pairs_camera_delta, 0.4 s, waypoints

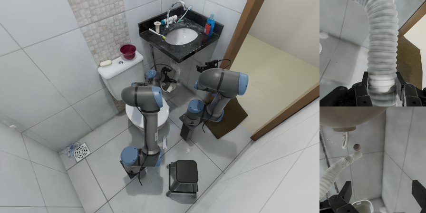R 366 -369 1315, -38 -57 73, 92 -34 22, 87. L 134 -234 1411, 67 7 74, 70 27 -66, 41. Camera 1570, -1 -56 -83

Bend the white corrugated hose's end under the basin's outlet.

R: position x=+0 y=+0 z=+0 rotation rx=+0.2 ry=-0.2 rz=-0.2 | L: position x=+101 y=-50 z=+56 rotation rx=-2.4 ry=+1.7 rz=-15.9 grip=-41
